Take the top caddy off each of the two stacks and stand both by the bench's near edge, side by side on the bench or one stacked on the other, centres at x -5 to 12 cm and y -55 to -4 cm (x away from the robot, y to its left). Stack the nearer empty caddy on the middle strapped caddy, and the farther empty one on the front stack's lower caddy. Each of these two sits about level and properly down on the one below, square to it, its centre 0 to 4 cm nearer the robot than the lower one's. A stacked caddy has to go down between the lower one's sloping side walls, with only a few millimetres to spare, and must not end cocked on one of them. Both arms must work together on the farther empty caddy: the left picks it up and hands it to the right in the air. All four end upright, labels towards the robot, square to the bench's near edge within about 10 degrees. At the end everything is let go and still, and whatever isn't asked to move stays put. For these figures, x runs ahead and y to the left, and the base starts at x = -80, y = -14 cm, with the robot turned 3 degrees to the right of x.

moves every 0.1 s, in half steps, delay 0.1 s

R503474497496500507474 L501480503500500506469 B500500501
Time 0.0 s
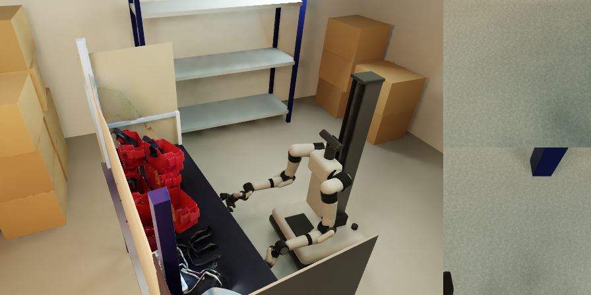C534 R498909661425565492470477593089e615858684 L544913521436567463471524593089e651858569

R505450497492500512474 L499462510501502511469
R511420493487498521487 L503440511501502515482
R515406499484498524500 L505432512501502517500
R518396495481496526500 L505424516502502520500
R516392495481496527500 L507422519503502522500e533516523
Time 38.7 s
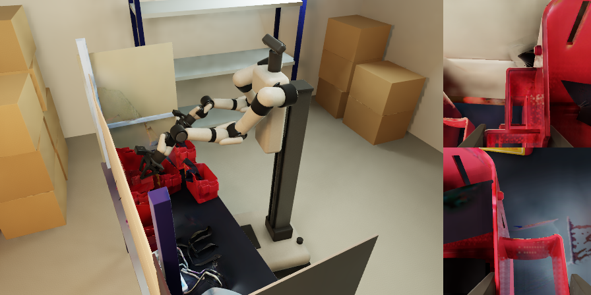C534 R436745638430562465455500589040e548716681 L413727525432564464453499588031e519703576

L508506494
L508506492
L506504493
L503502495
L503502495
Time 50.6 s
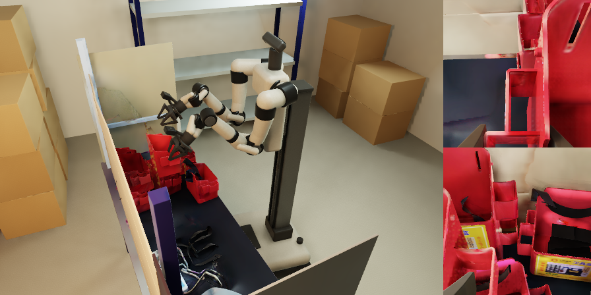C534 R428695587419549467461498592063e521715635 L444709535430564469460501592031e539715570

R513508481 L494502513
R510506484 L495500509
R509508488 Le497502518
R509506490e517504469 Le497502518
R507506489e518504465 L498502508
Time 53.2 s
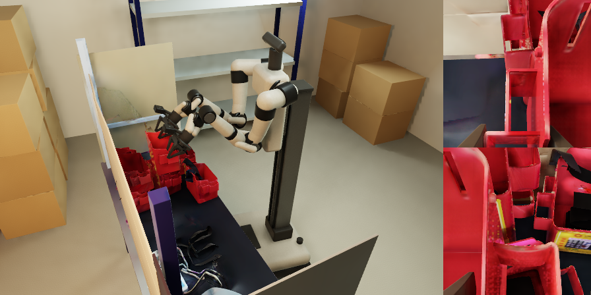C534 R425709579428563471461499592056e521712622 L442709537430565470461501592031e538714573

R499500496498500499460
R499498498499500502461
R499498498499500502461
R498498499499500502461
L501502498500500500530
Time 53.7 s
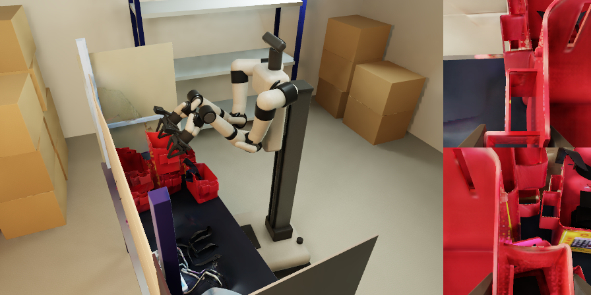C534 R425709578429564469461500592039e522712622 L442709537430564470461501592031e538714573

L501502498500500500530
L502502499500500500526
L500504500500500500507
hold
L502506501
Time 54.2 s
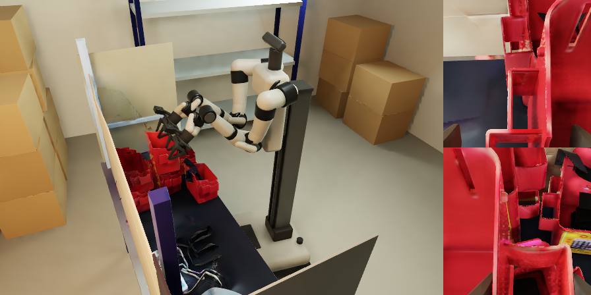C534 R425709578429563469461500592039e522712622 L442708537429564470461500592059e538714573

L502504501
L506482502496500507500
L511456505494500515500
L519448482493500517500e512508495
L527454455493498512500e513508476
L521474462496498507500
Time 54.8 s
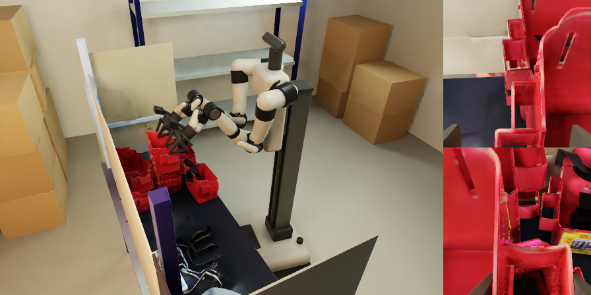C534 R425709578429563469461500592039e522712622 L445700536423556469462499592060e540715573

L514486456
L511492451499502502500
L515486444
R499494502 L511484466
R497500510500492500490 L510486470497502503500e493490535
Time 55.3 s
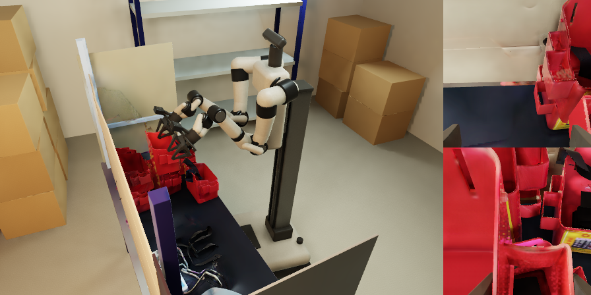C534 R425709578429563469461500592039e523709623 L448698524423555468461500592060e543714568

R498504516500484500490 L510488470e492494537
R497504520499484502490 L507494483
R498504516499486502490 L504498485
R500506508500492500490 L503496488
R497504510500492500490 L501494496
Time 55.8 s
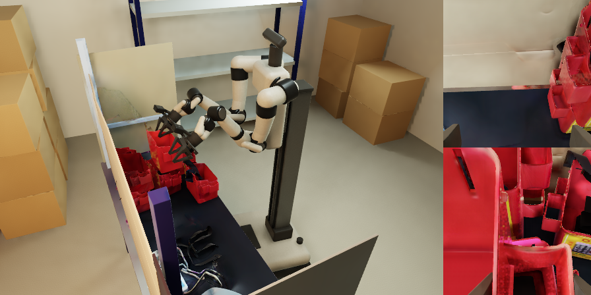C534 R425709581432563462451500587039e521710631 L450698518422553467462500592060e542713571

R499504510500488500490 L498492499
R498500516499486502490 L498494499
R498504516500486500490 L498494499e492494521
R499504510500490500490 L500494500e489492524
R499500504 L497500505
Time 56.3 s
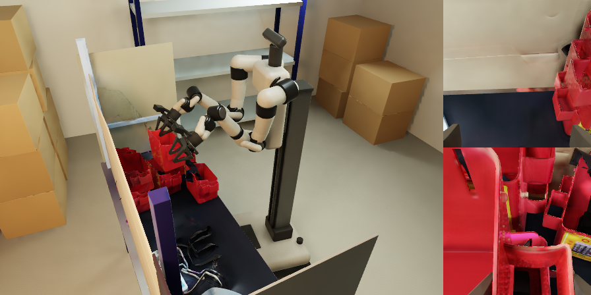C534 R425710584436563456443500582039e519710638 L451696517422552466461501592060e542713572

L500504500
hold
hold
hold
hold
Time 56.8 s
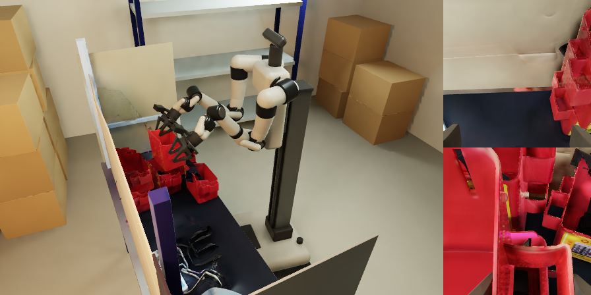C534 R425710584436563455442500582039e518710640 L450697518422553467461501592060e541712574

hold
hold
hold
R493518511493500494490
R484532521486498490490
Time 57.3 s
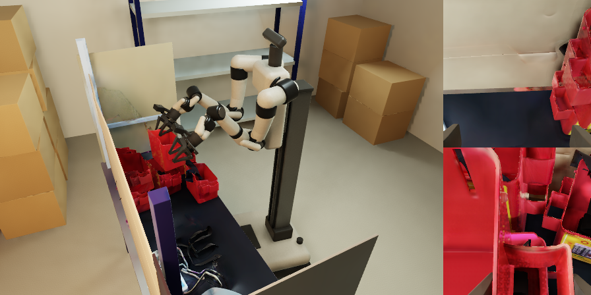C534 R424710584437562454442501581039e518710640 L451697517422553467461501592060e541712574

R479548532483500485490
R482556530480498482490
R484552523485498488490
R488546515492500492490
R495538505497498495490
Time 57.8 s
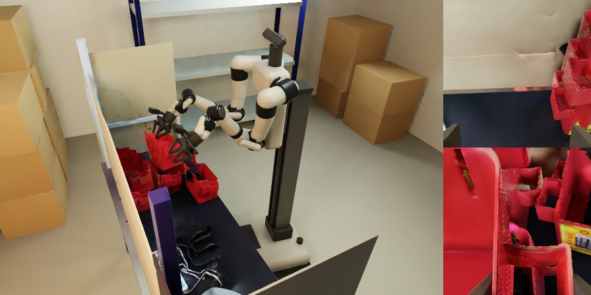C534 R418721592443561445442518580039e520712642 L451697517422553467461501592060e541712574

R492532508
R491522512
R491512516
R500508506511500507490
R507506496519500513490
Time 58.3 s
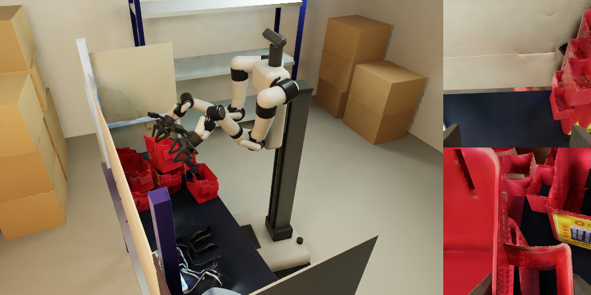C534 R416727594444561445442519579039e521712644 L450697518422553467461501592060e541712574

R510504494516500510490
R509508498511502505490
R506504500511504507490
R513502491511504507490
R512506493511504507490
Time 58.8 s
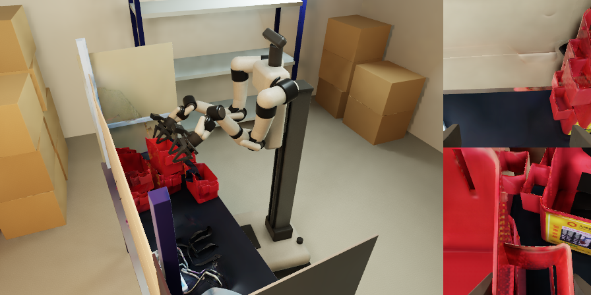C534 R418727593439562451441506581039e523713645 L450697518422553467461501592060e541712574

R509504496509502505490
R506506500
R503506503
R503506505
R503506505
R503506505
R501504502
R501506502
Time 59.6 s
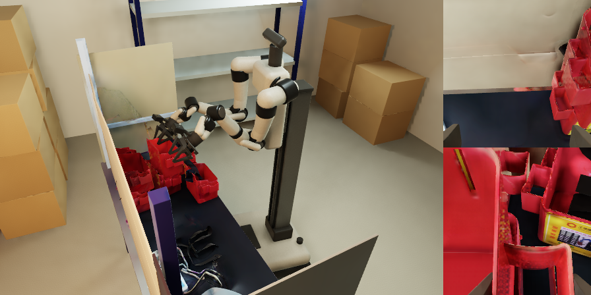C534 R420727591436562454442501581039e524713644 L450697518422553467461501592060e541712574

R501504504
R501504504
R501504502
hold
R503502505500506500490
R509502506500510500490
R507502504501508498525
R504504501501504498525
R502502499501500498523
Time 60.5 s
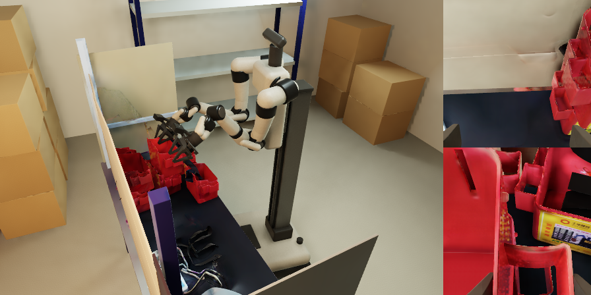C534 R420727593433561459447498584058e526714643 L450697518422553467462501592060e541712574

R504504493497498497505
R505504491
R505504491
R505506495
R511488499498498499500
R516472502495498503500
R521444506492498508500
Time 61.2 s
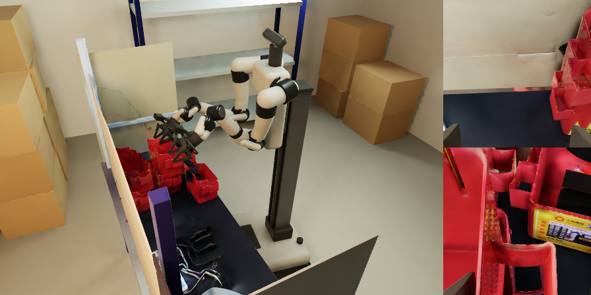C534 R421726594433561458447499585062e527714643 L450697518422553467462501592060e541712574

R522424512491498512500
R525420515490498514500
R524422517488498515500
R521442516491498512500
R515456512494498509500
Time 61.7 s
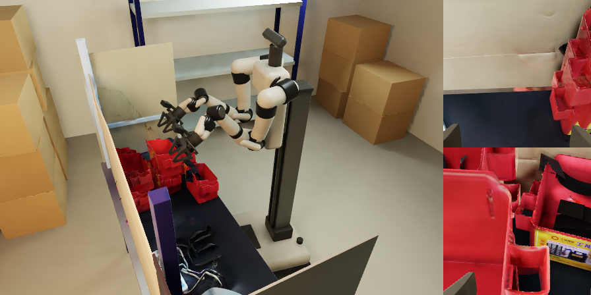C534 R427710597427550454446500584062e531716646 L450697518422553467462501592060e541712574

R507474504497498505500
R502486501
R500490500
R500490500
R498488499
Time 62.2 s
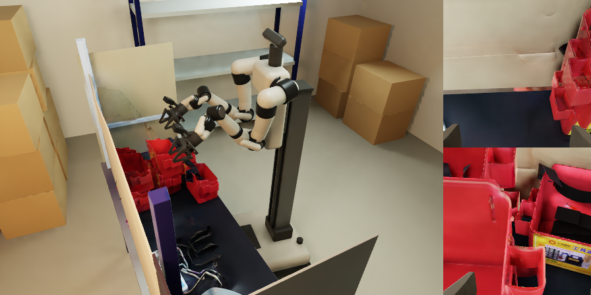C534 R428707599426548453446500584062e533716648 L450697518422553467462501592060e541712574

R499488498
R499490498
R498490499
R500494500
R500494500
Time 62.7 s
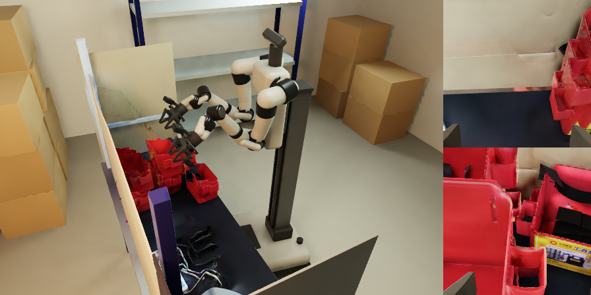C534 R428707599426548452446500584062e533716648 L450697518422553467462501592060e541712574

R499496498
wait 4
R493514494502502492500
R487530488506504487500
R481540485508504486500
R479538484508504486500
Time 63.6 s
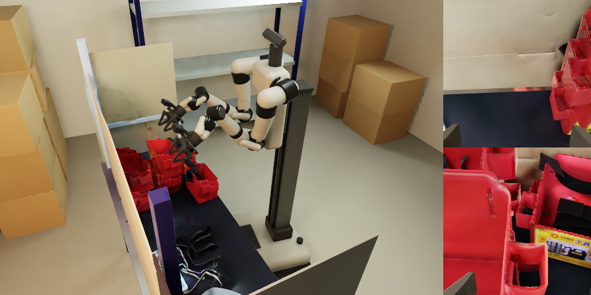C534 R427711597429553454446501584062e530716646 L450697518422553467462501592060e541712574

R478540488508506486500
R479540484508506486500
R481538485507506488500
R483532487507504489500
R488520493504504493500
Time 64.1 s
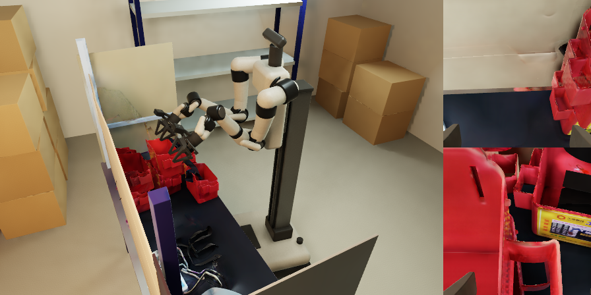C534 R422722593434564460449502586063e525713641 L450697518422553467462501592060e541712574

R490514497
R492516500
R494514500
R494510500
R493510502
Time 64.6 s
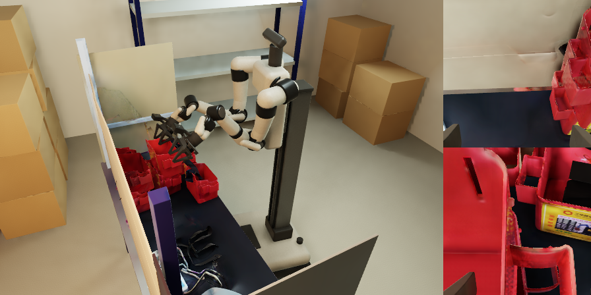C534 R421726591436566461450503586063e523713639 L450697518422553467462501592060e541712574

R493512504
R496508507502502501460
R498504506502502501460
R498502506502502501460
R499502504502502501462
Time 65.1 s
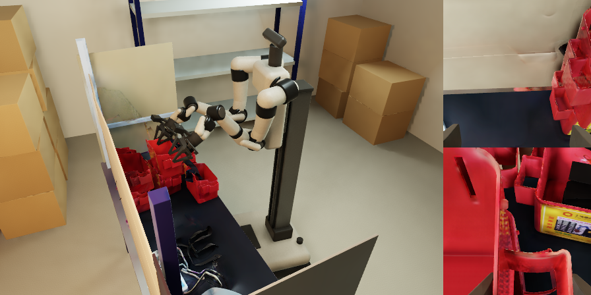C534 R420727591436566461450502586039e523713639 L450697518422553467462501592060e541712574

R499502504502502501461
R499502504502502501461
R495502503502496501490
R491500502501490498490
R488500499501486498490
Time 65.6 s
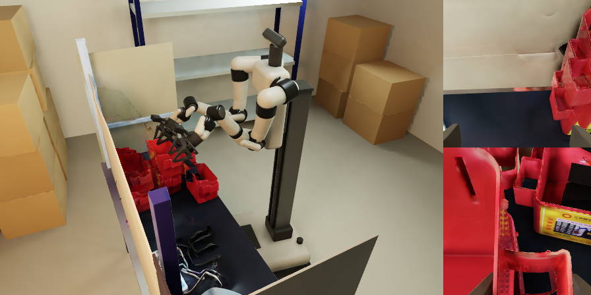C534 R419727591436566460449502586039e523712639 L450697518422553467462501592060e541712574

R488502499500486500490
R494502498500492500519
R499502502501498498519
R501502502501498498518
hold
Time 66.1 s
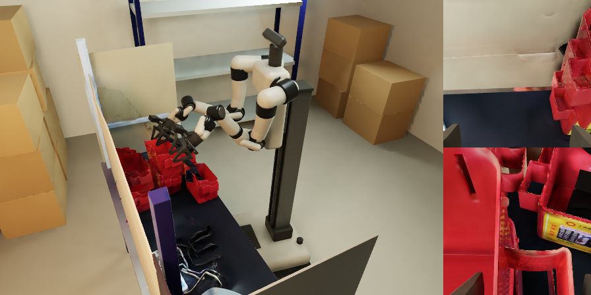C534 R417728591439566456443502582055e520711642 L450697518422553467462501592060e541712574

hold
R501496498
R501496498
hold
hold
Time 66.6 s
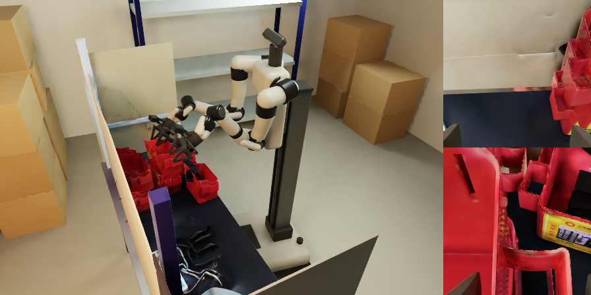C534 R417728591439566456443502582057e520711643 L450697518422553467462501592060e541712574

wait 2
R503480503499500502500
R509462506497500503500
R514442508496500507500
R520438512494500509500
R529436516491500512500
R536438520490502514500
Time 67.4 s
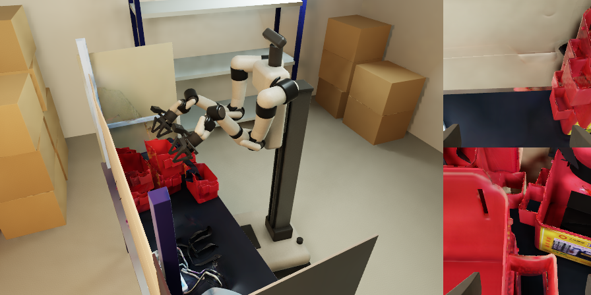C534 R420715593435560453442502582057e520711645 L450697518422553467462501592060e541712574

R532458521491502510500
R523470516494502507500
R512490509
R508498502
R504504501
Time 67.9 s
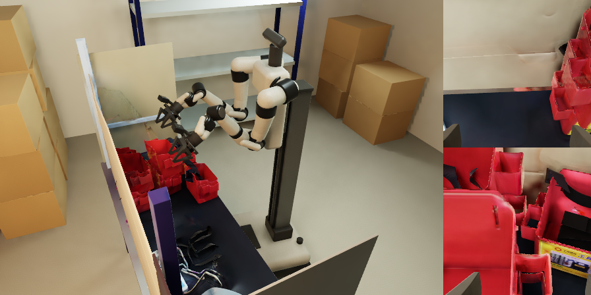C534 R424705596430552450443502582057e525714647 L450697518422553467462501592060e541712574

R504506501
R504506501
R504504501
hold
hold
hold
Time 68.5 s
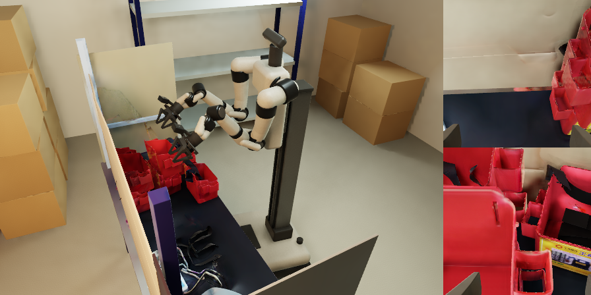C534 R425706596431552451443502582057e525714647 L450697518422553467462501592060e541712574

hold
hold
hold
hold
hold
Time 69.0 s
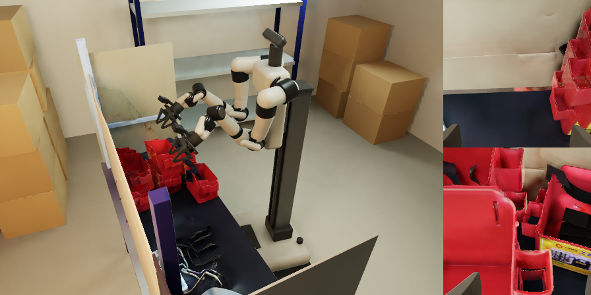C534 R425706596431552451443502582057e525714647 L450697518422553467462501592060e541712574

hold
hold
hold
hold
hold
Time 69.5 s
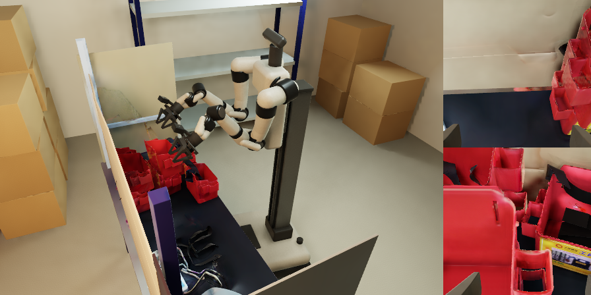C534 R425706596431552451443502582057e525714647 L450697518422553467462501592060e541712574

done
